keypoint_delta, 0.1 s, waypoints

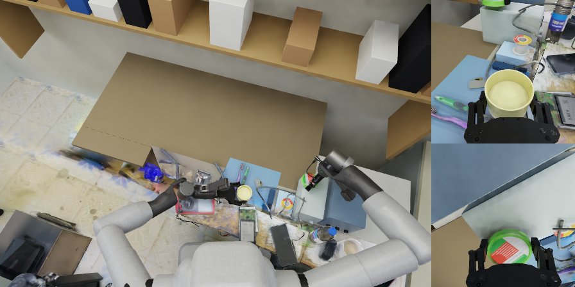R 414 1107 346, -1 100 0, -70 -1 -71, 68. L 122 1171 313, 95 31 4, 4 0 -100, 64. Camera 1245, 0 90 43, 100 0 0

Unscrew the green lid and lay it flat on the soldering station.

R511508497475499470529500529 L500500501498500539502500456
